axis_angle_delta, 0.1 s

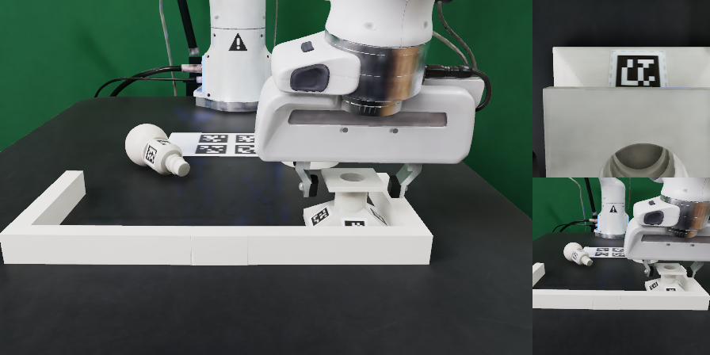R 606 100 57, -22 0 -98, 4 100 -1, 71. Camera 1078 -28 240, -93 8 -35, 8 100 2

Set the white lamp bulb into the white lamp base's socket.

position: -1.0 -1.0 3.9; rotation: 0.14 -0.20 -0.97 2.4; gripper: 7.7
